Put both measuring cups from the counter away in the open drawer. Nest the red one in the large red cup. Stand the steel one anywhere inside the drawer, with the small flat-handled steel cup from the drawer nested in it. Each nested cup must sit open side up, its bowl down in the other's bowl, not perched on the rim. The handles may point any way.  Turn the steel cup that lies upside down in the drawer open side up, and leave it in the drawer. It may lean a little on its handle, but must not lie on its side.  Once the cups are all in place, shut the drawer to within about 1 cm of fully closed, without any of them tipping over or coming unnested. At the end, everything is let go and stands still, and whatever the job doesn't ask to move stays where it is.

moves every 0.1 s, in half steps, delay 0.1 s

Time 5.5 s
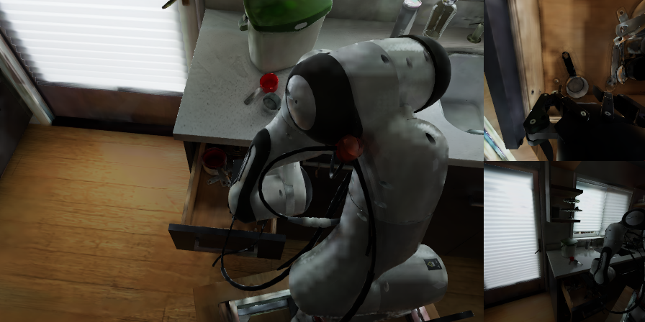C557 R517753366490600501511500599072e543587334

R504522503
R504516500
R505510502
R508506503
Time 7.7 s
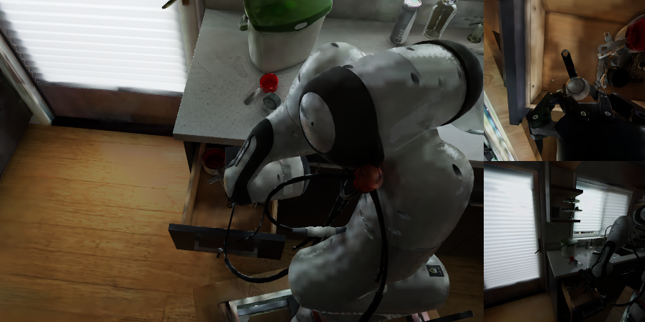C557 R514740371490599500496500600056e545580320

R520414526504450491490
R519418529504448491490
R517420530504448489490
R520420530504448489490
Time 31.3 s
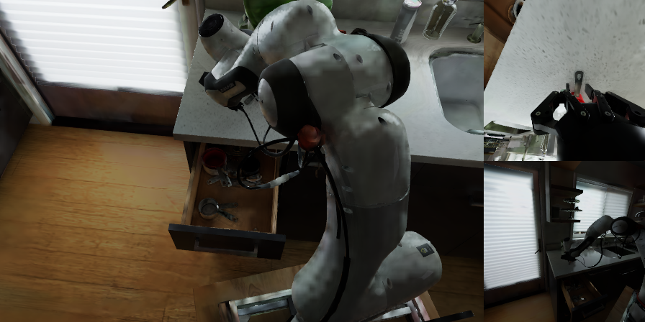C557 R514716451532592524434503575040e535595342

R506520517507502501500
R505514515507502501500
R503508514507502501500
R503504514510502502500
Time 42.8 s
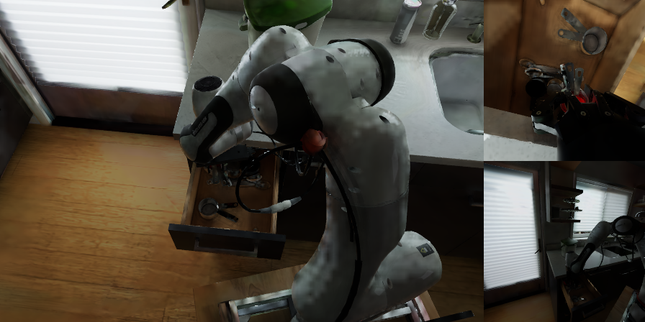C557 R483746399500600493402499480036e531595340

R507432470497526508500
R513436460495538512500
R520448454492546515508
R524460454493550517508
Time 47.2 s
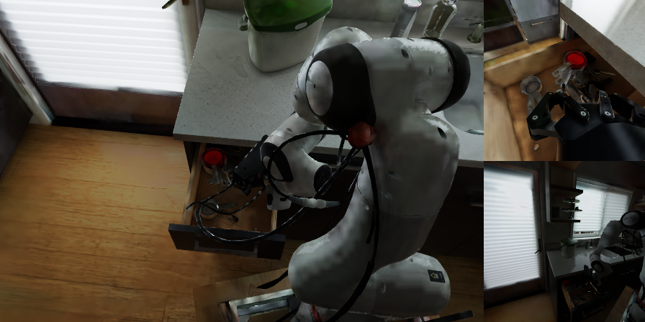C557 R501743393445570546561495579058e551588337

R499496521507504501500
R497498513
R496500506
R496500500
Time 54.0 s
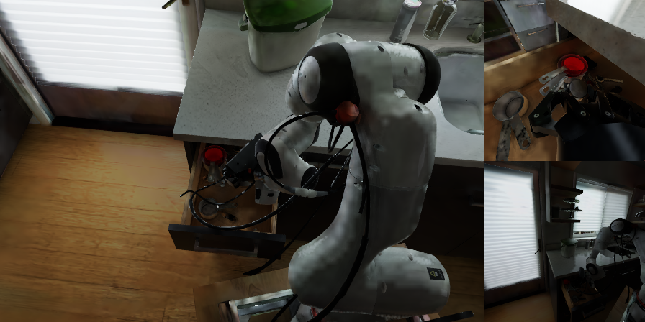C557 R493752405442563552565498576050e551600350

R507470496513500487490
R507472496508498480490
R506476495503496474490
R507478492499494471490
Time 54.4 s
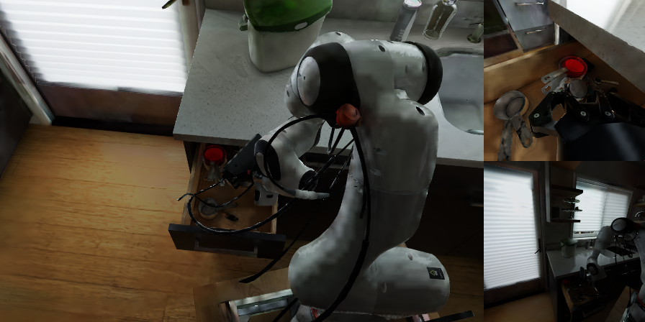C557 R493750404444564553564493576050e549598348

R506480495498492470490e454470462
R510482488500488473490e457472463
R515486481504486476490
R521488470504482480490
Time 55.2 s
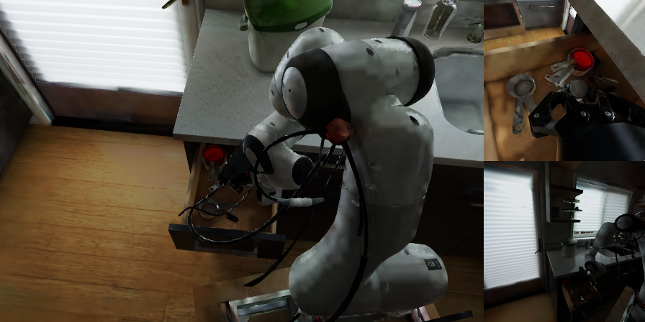C557 R498749396453577544552483584050e543592341

R542488445513496494490e490470458
R538466454511502504490
R533446463506508513490
R529414481500506513490
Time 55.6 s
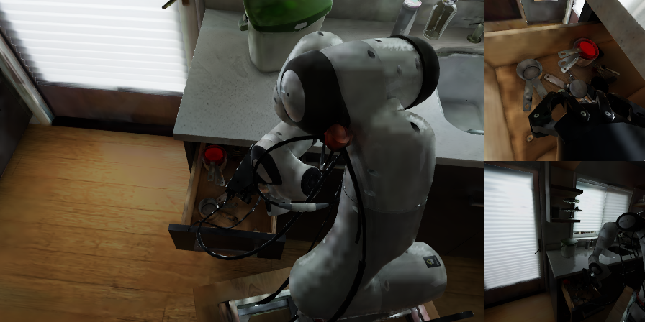C557 R502749389454577544551482584050e543590338

R525388496494502514490
R518366509488490504490
R515356513485480492490
R511354513483474484490
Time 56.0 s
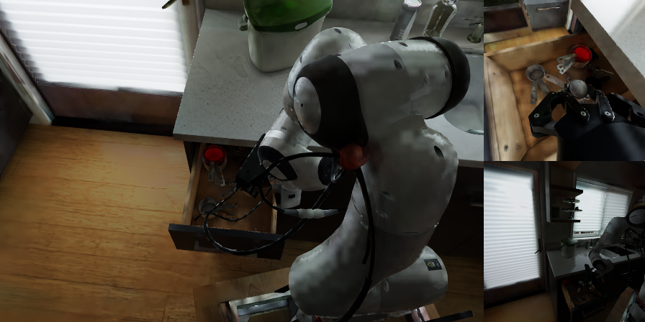C557 R506737389449578538549490586050e545583327

R507358510481472480490
R510376506479472477490e509460361
R514388506476472474490e513472382
R519408511472474467490e511482414
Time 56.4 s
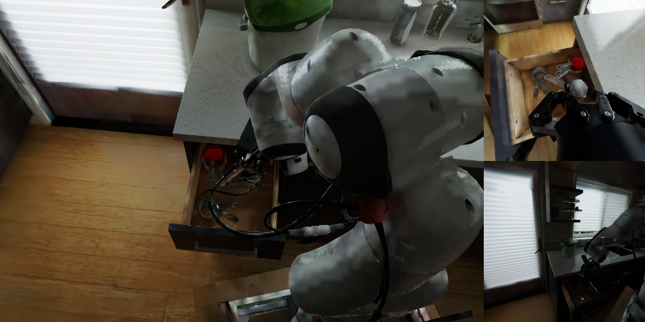C557 R507720394453584525536493593050e546576310

R519420515469474464490e510488444
R523440524468476458490
R527456536468478453490
R528476547468482449490
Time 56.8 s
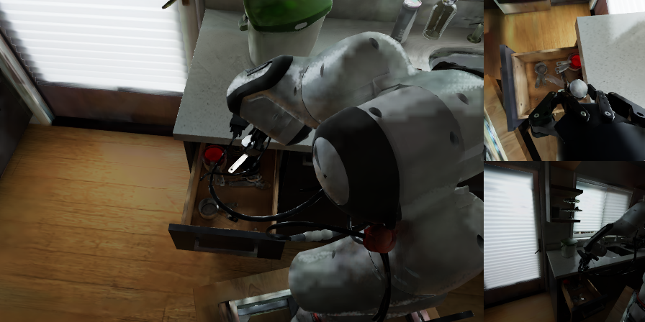C557 R508709398465593513524496597050e547575303

R527492554467484447490
R523508560468486449490
R518520563467488452490
R516526564468488453490
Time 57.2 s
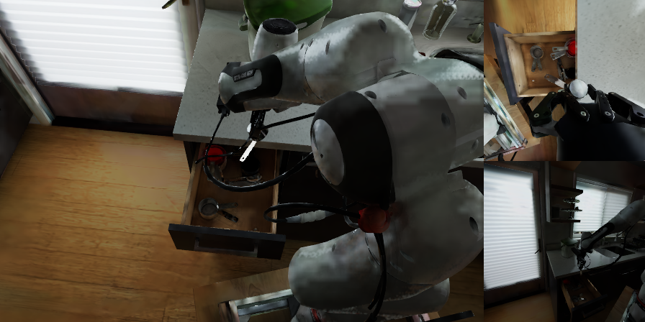C557 R512704406492600501515500599050e547576310

R516526564468488453490
R513524563468488453490
R513522563468488453490
R513520563469488451490
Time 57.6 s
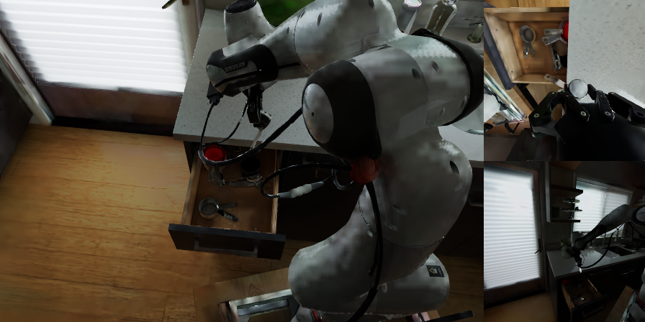C557 R515704416517598492510506599050e546582326

R518520563469488451490
R519520564468488449490
R521520564468488449490
R519528560469490451490
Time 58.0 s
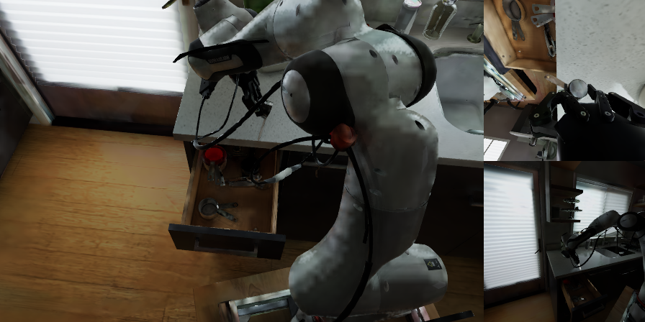C557 R518704426542590486506513599050e541593341

R515536553471492454490
R511536535474494466490
R508538521476494474490
R509536509478496482490
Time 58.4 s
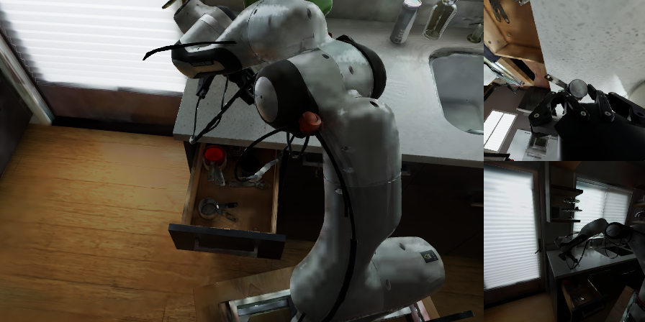C557 R519708435560578482505519598050e533607352

R510528502479496484490
R512524496479496488490
R511522495479494488490
R510522493479494488490
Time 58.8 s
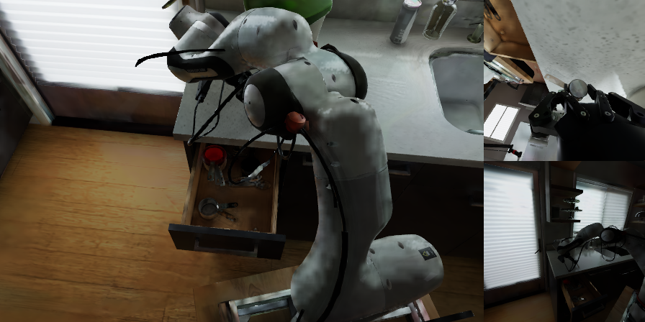C557 R519712437565573481506520598050e529614356

R512522492479494488490
R511522490479494490490
R510516488480496492490
R511510486481496494490
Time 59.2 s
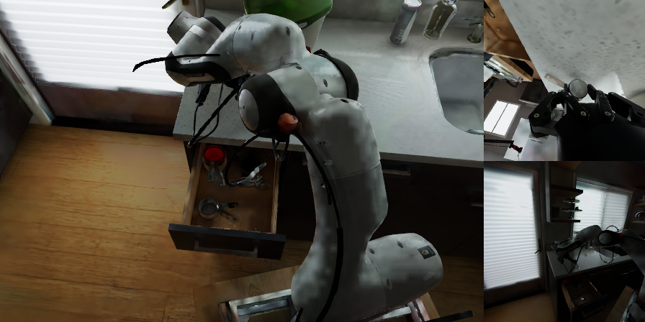C557 R519714439568571480506521598050e527618358

R510506484480496496490
R510506484480496496490
R512506483480496496490
R511506481480496496490
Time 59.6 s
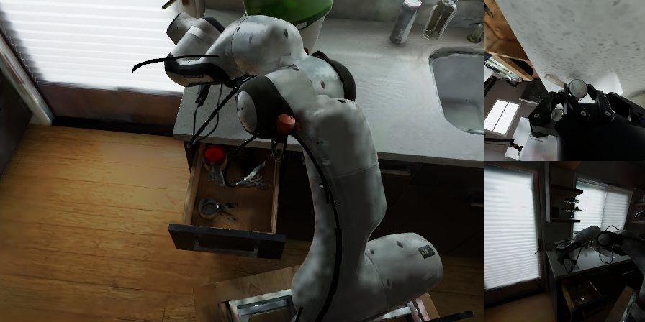C557 R520715439569570480506522597050e526620358

R507506483484498499490
R503506487488498499490
R498502492492500502490
R497500495
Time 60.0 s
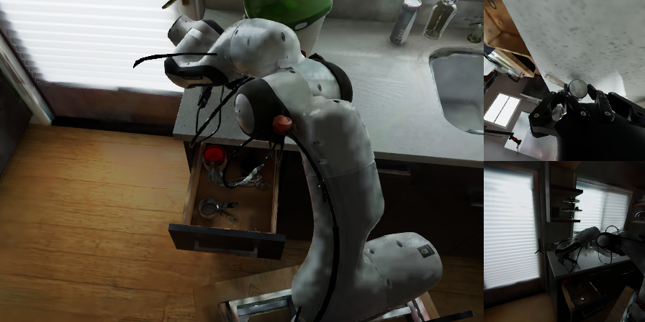C557 R521715437571567477505528596050e526622359

R496498497
hold
hold
hold
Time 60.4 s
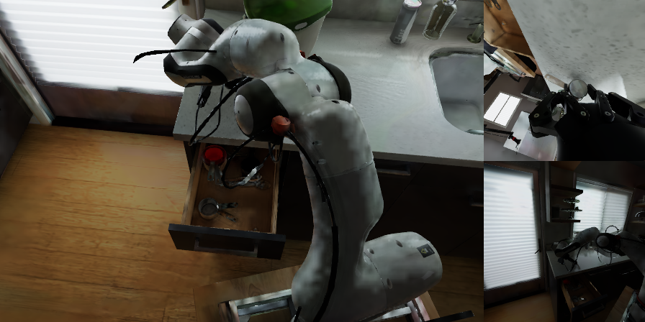C557 R521715437570567475505530595050e525622359

hold
hold
R501500497502500499524
R501502497502500499524
R501502497502500499524
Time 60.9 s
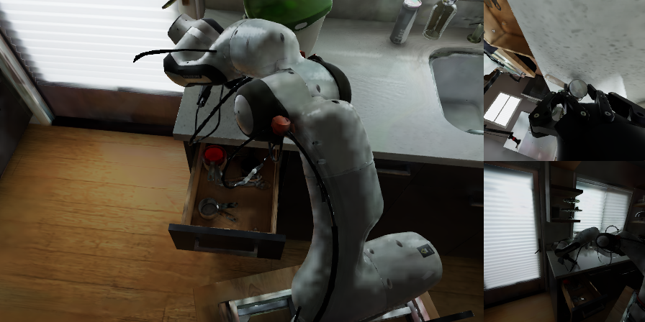C557 R521715437570567475505530595053e525622359

R501502497502500499516
R501484502504502516507
R499468507507504532500
R503456510510506547500
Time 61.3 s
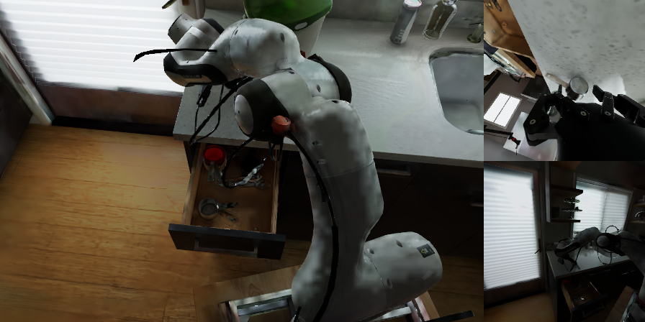C557 R520715438567570475505529596073e528620358

R509448509510506555500
R515452499509506558500
R516464492510504560500
R515478486509504558493
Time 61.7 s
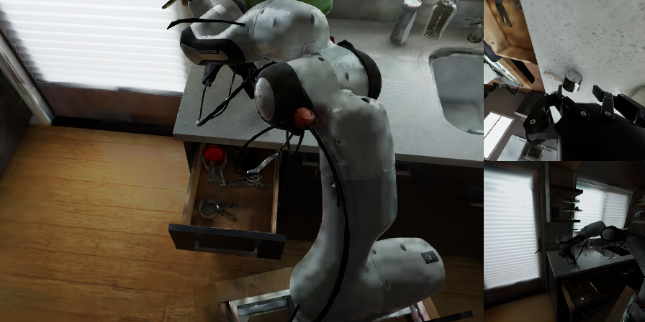C557 R521709441547585476503525597073e536611356

R515484481510504555493
R514488479510504555495
R513488480510502555500
R512488483512502555491
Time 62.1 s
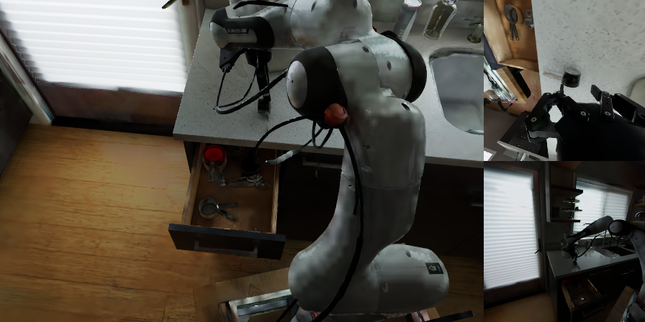C557 R523708442519596478500522598066e547601350

R513488485512504555491
R513488485512504555493
R513490487513504554500
R513492489513504554491
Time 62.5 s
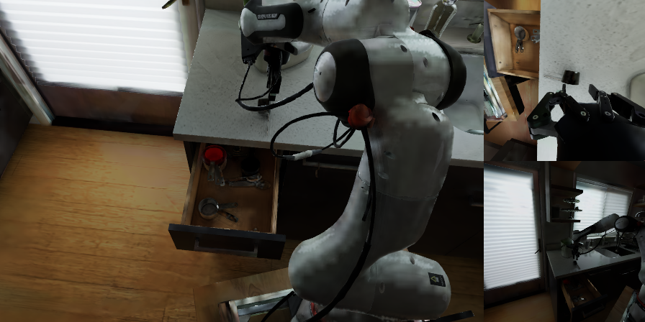C557 R525707442490598482498518598057e557595346

R513494491513506554491
R513498494512506552493
R512500496512506552500
R511502499512506552489
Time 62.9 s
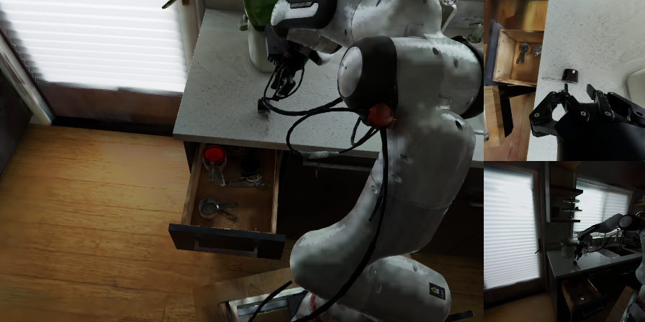C557 R528707442462592488498512599047e565594343

R510504502513506554489
R507510505513506554492
R506512508513508554500
R500516509511508553500
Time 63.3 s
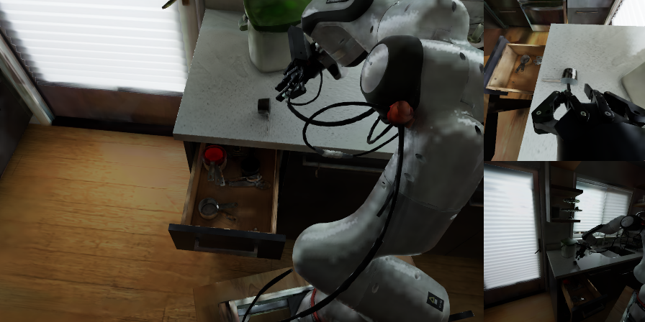C557 R531708442438578494499506600036e574595342

R497514508510506551500
R494510505507504541500
R489506505508502538500
R487502506509502540500
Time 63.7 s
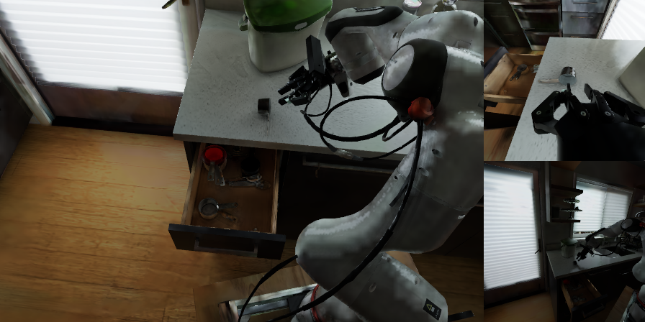C557 R532711442422562501502502600036e583601344

R487498509508502538500
R492494511505502529500
R496490511503502519500
R494486510504500512500
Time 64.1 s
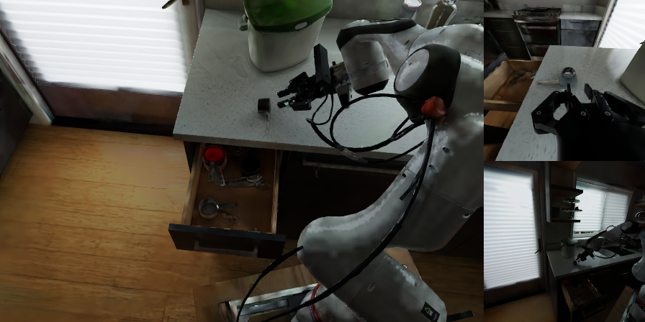C557 R531714442413550503504500600036e589606346

R493482508504500507500
R492480506
R494482505
R497488504
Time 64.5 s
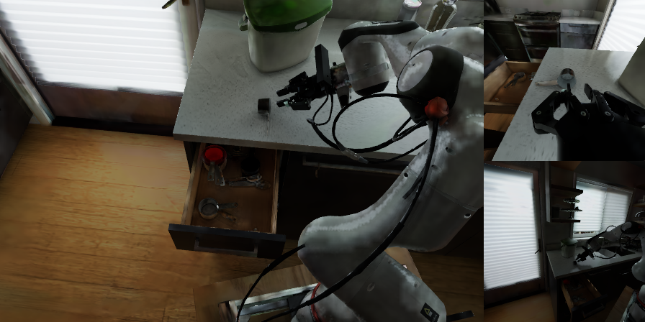C557 R530712443412547504504499600036e590607346

R501494502
hold
hold
hold
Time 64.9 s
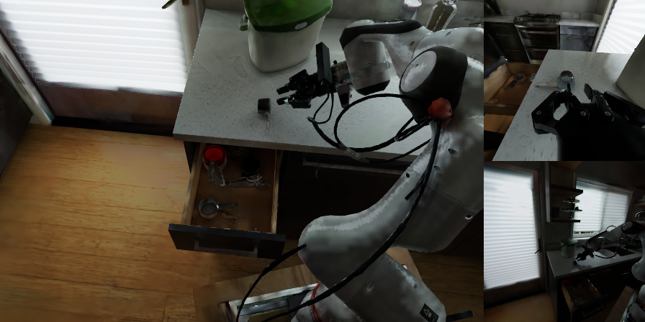C557 R530711443412546505504498600036e591607345

hold
hold
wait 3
R486508498499498498492
R472514498499498498492
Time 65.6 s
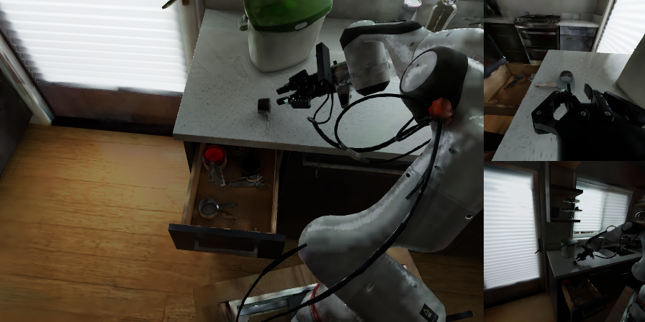C557 R530711443411546505504499600035e591608346

R463520498499496498494
R462524499
R467524501
R473524504
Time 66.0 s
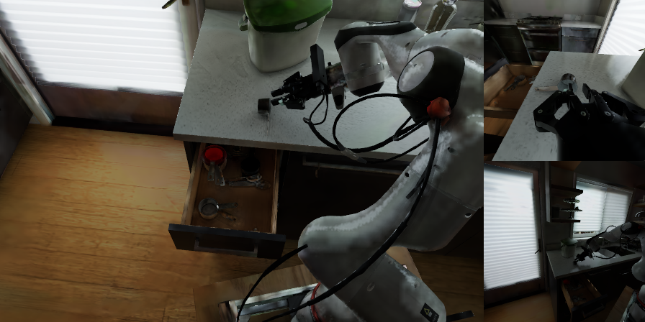C557 R526713442411545502502499600028e590609347

R479522506
R481520507
R481518507
R483518506
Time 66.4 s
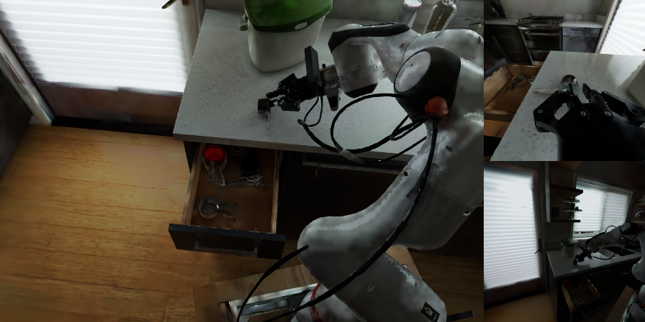C557 R522714442411545501501500600028e590610348

R487516506
R492514506
R496512506
R496510506
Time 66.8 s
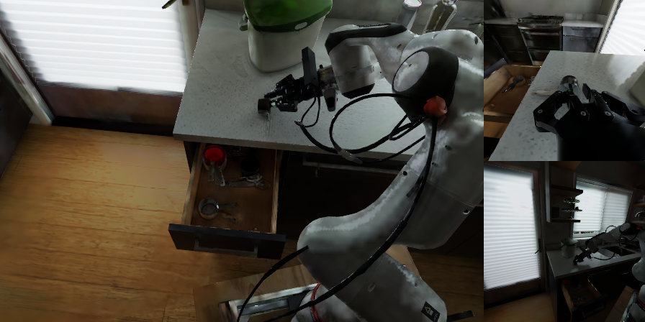C557 R521715442411545501501500600028e589610349

R497508504
R496504502
R499504498499500498472
R501504497499500498472
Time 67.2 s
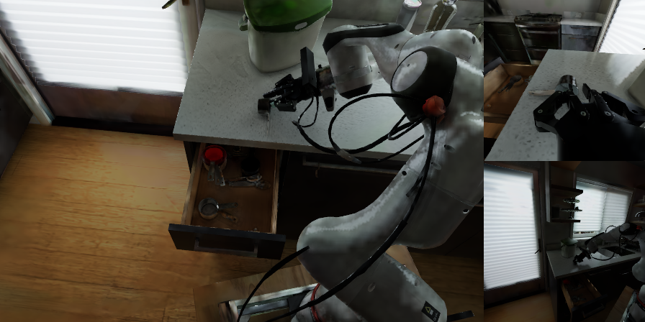C557 R520716443411546503502499600027e589610349

R503504496500500500475
R504502496500500500485
R503502496500500500494
R503502496499498498495
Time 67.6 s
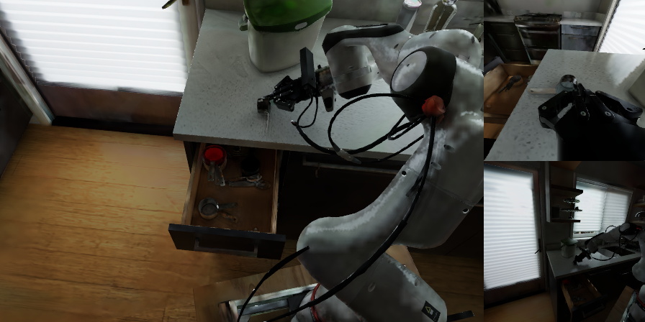C557 R520716443411546503503499600006e589610349

R503502496499498498495
R503502496
R503502496
R503502496
R503502496
R503502496
R503502496
R503502496
R503502496
hold
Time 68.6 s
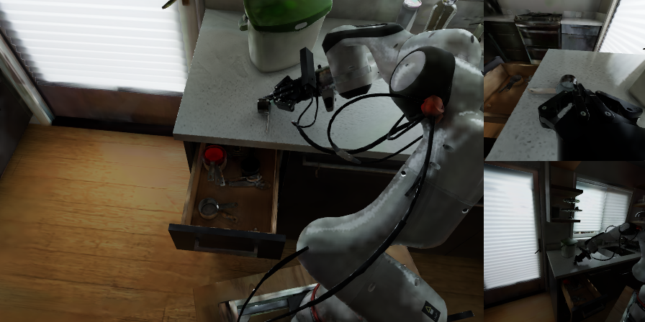C557 R520716443411546503502499600006e588610349

hold
hold
R497464481499496485495
R494428465499492471495
R488424441499492458495
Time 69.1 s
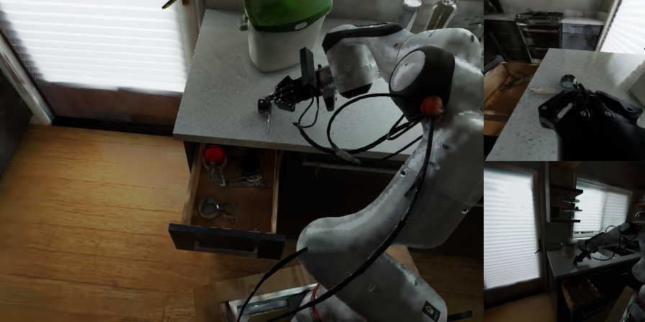C557 R521716442413548501500498600006e587608348

R481426422498492447495
R477450404500492442495
R477474395501494439495
R481490391501494439495
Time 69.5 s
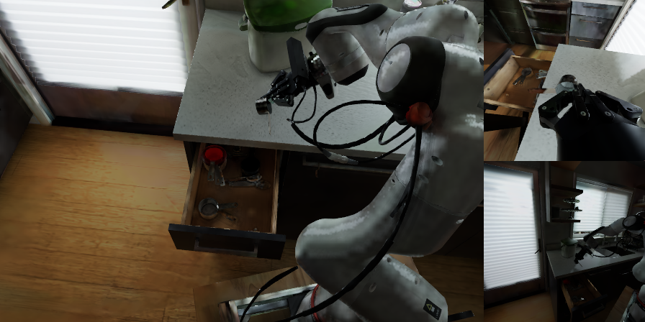C557 R518707434426567495492498600006e576594340

R486498391501496439495
R489500394502496441495
R491498397505496442495
R489498398505494442495
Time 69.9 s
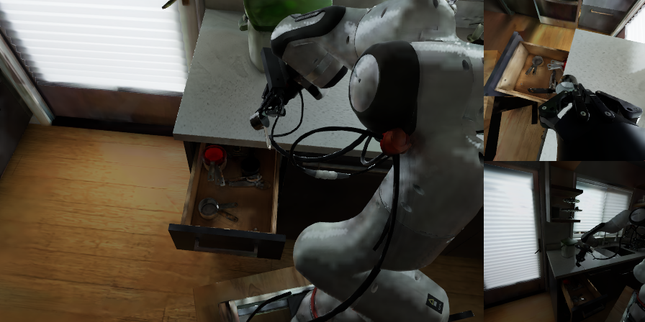C557 R515707419449585492485501599006e562583328

R489496398505494442495
R488496399507494443495
R487498402507494443495
R484510405508494445495
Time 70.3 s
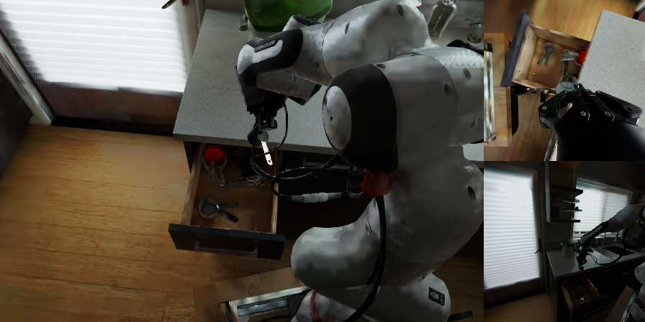C557 R514707405476597490479505598006e551577316

R484522410507496447495
R483546421507496452495
R483566435507496456495
R481564453507498470495
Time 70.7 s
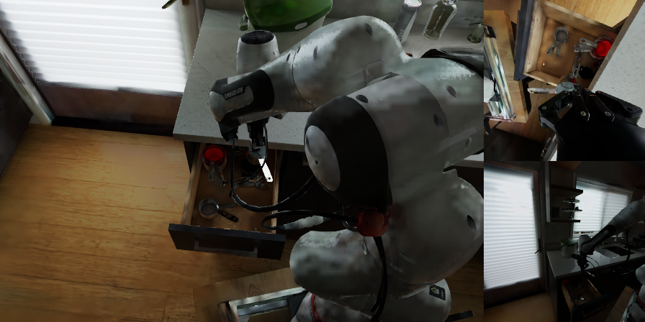C557 R513710392506599492477510597006e545576308

R474576466505500479495
R470588475503500483495
R463600476501500484495
R459584480498502492495
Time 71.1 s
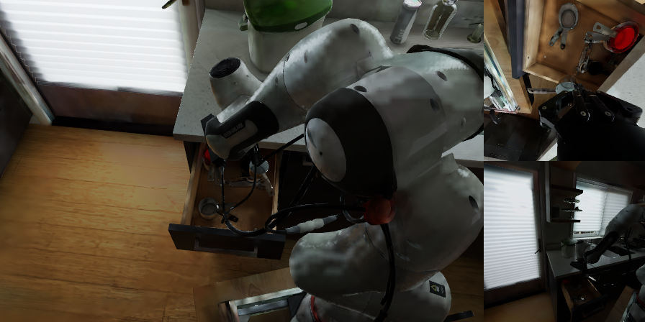C557 R514719386524597496476510597006e546577313

R456588484496502497495
R462590490496500497495
R465598493497500495495
R464580491
